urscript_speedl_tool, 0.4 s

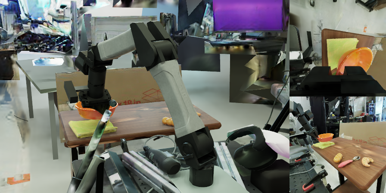R -142 421 1229, -16 93 33, -38 -37 85, 7. Camera 501, 0 28 96, 100 0 0

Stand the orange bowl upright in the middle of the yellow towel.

speedl(in_tool([0.032, -0.030, 0.064, 0.01, 0.03, -0.06]), a=5)
rq_move(255)
